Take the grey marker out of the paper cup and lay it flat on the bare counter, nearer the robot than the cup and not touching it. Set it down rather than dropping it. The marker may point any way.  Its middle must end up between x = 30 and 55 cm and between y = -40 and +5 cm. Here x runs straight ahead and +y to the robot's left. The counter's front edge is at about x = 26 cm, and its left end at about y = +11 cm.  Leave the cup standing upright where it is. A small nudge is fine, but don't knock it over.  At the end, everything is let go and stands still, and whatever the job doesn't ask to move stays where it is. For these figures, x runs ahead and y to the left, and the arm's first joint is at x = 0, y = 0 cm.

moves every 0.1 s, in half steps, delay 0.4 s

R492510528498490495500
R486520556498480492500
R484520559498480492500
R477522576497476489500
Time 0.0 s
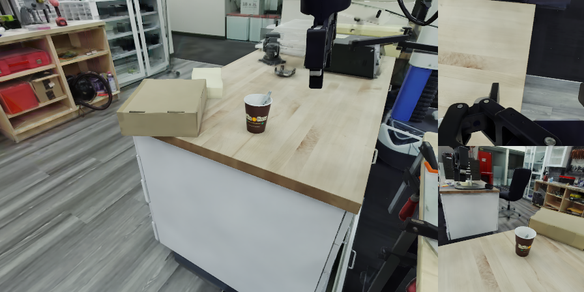C534 R545546364517598506456513411088e642438330

R470524586495472488500
R468524589495470488500
R465526595494470486500
R466528597494468486500
R468526594495468484500
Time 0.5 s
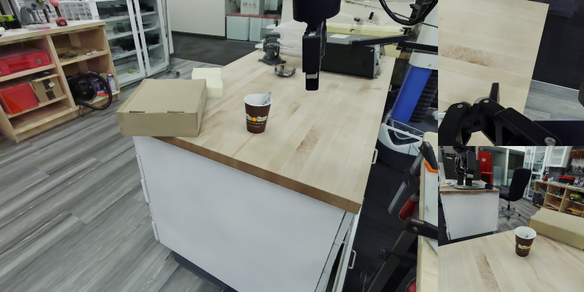C534 R544550371521598507465513407088e637438334

R469526595495468484500
R471526596494468481500
R471522591493470483500
R472522594493468483500
R470522598493468483500
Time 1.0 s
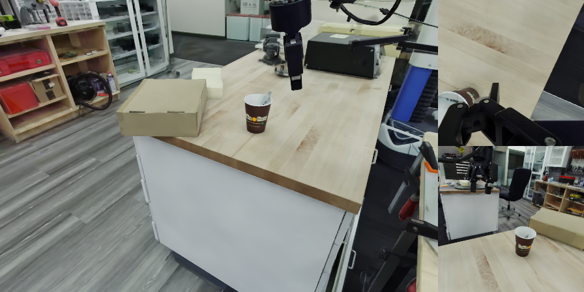C534 R540555385525596508482513402088e626440342

R475520593495468484500
R474522595496468482500
R473524597496468482500
R473522592496470482500
R471522596493470483500
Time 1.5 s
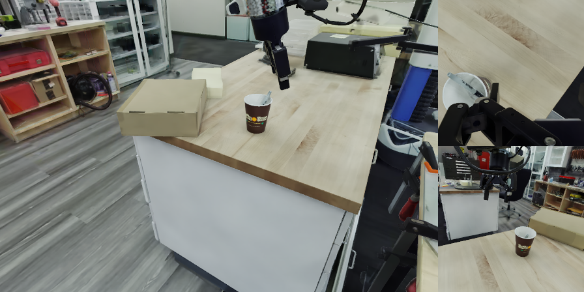C534 R536561401532594511505511401088e614445352

R471522596493470483500
R473520592495470484500
R480514571496478486500
R481510560497482489500
R483506552497484489500
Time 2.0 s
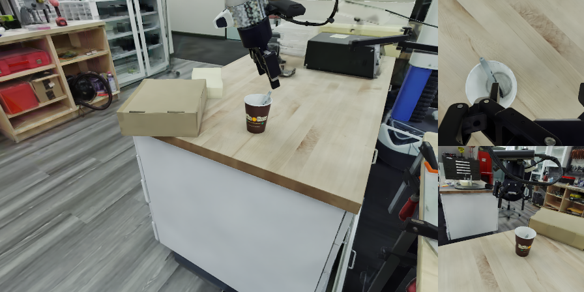C534 R532566417537591516525507403088e605452360

R487502550498484490500
R489500546498486490500
R492500541498488492500
R494500537499490493500
R494498536499492493500
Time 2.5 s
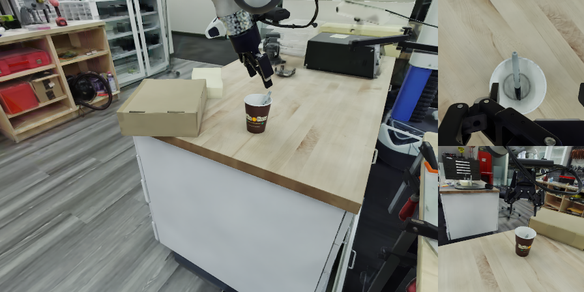C534 R529570427540590519537503407088e599458365

R495498534499492493500
R495498531498492495500
R497496528498494495500
R499494522498496495500
R499492518
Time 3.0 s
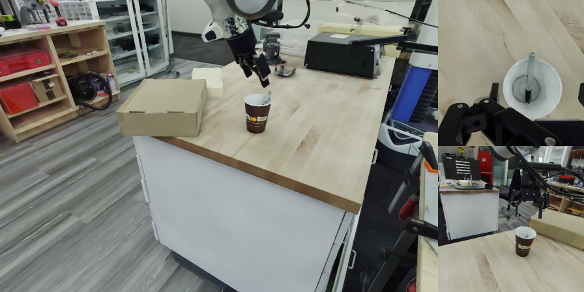C534 R527572432542588521543501410088e596461368

R500492516
R501492514
R502492513
R501492512
R501496507
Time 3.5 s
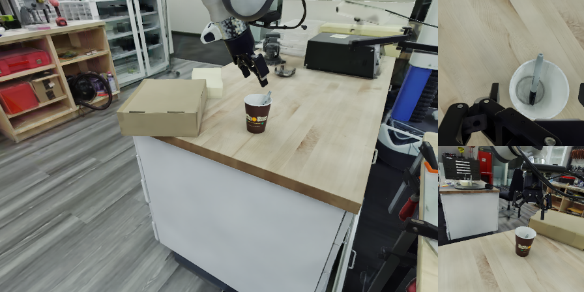C534 R526573435542588522546500411088e595463369

hold
hold
hold
hold
hold
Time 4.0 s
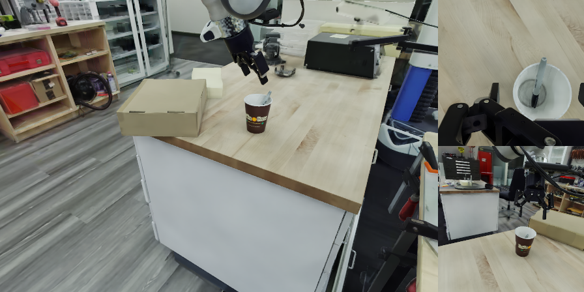C534 R526572436543587522546499411088e594464370

hold
R516506495505498496460
R532514490507498490460
R546528491509498484460
R549536490511500483460
R545538492510500485467
R537534495511502488476
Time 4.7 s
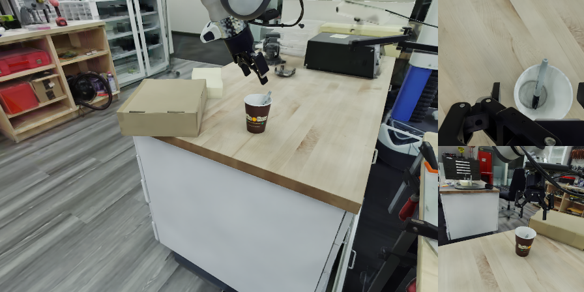C534 R527572437544587523547499412080e594464370

R527522496509502491485
R523516499507504495494
R521512500505504498500
R520512501505504498500
R520514501506502501500
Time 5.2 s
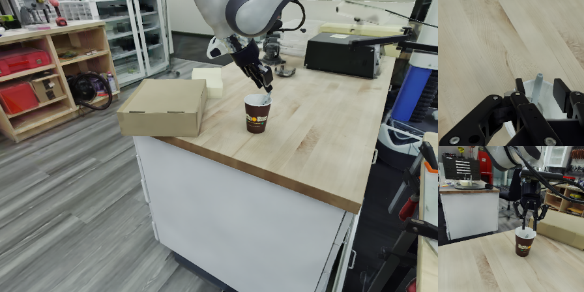C534 R534578437552581527549498413035e593465370

R515516501506502501500
R513516500505502503500
R511518501505502503500
R506514501504502505500
R504512500504502505500
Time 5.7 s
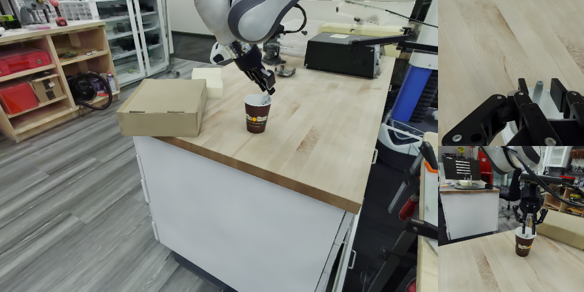C534 R537580437554580527549497413032e593466370

R502510501506502506500
R500510500506502506500
R500510500506502506500
R501510498503502506500
R501508498504500505500
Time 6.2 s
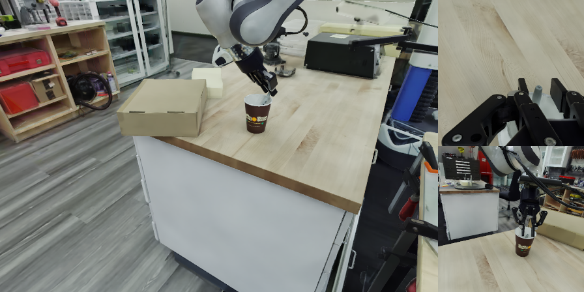C534 R538581438555579527548497412032e592466371

hold
R502496496
R500492496
R502494496
R503494499
R502496501
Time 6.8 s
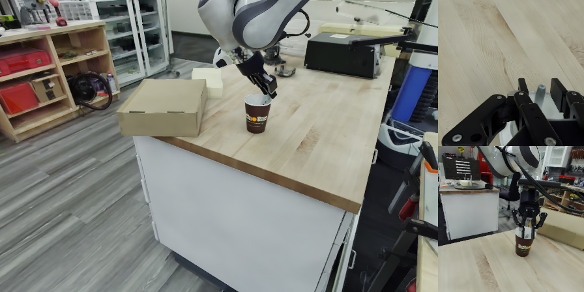C534 R538583438554580528548499412032e592466371

hold
R501496498498500499467
R501496498497500501467
R501496498497500501470
R501498498498500499479
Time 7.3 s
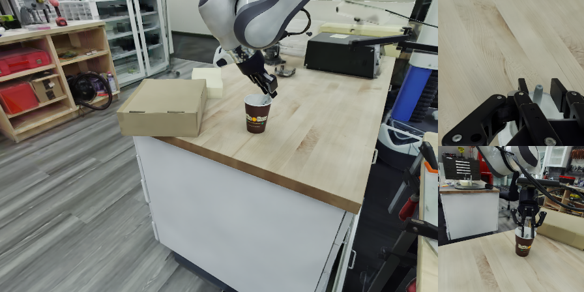C534 R538582438553580529548500412032e593465370

R501498498498500499489
R501500498498500499491
R504490500498500499491
R508480502498500499491
R515458506
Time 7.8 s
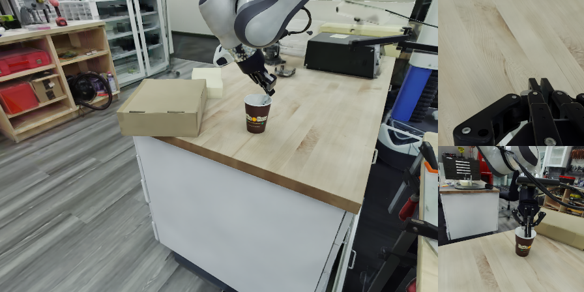C534 R538582438553580529548500412009e593465369

R525438509
R535412512
R544392515
R546378511491502504491
R544374508487502511491
R545388488480502525491
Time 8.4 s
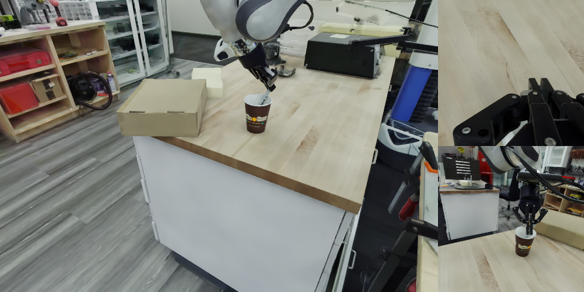C534 R539578439552580530548502412009e595463369

R550404470475500534491
R540440467479498527491
R526470473486496517491
R511494479493496510491
R498510483493496505491
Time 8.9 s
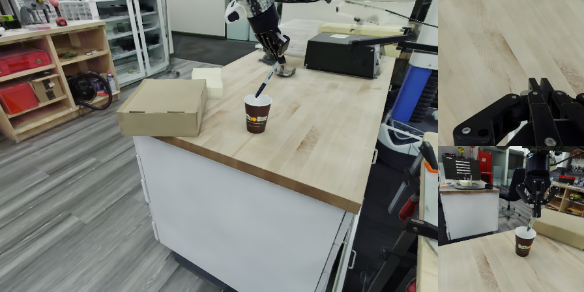C534 R544558443548583528547502412009e605454365

R492514489494498503491
R490510493494498503491
R492504498
R494502503
R495500504
